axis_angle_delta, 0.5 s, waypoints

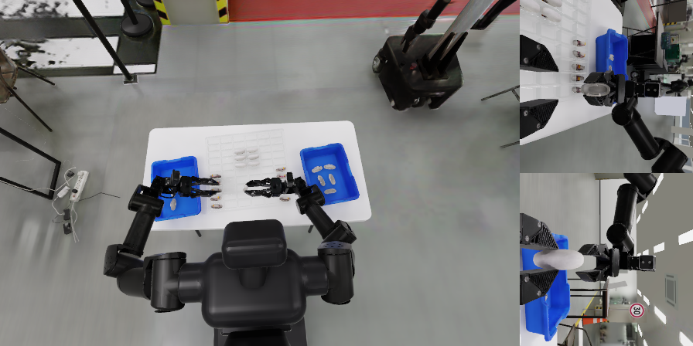R 384 22 183, -2 100 7, 100 2 0, 22. L 388 163 204, 2 -94 -34, -100 -3 2, 33. Camera 6 -22 1328, 37 -2 -93, -5 -100 0

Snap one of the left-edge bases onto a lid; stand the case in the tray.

right position: 0.0 -3.8 -2.0; rotation: -1.00 0.03 -0.04 3.8; gripper: 0.0
left position: 0.4 1.8 -4.9; rotation: 1.00 0.03 0.00 22.2; gripper: 3.3
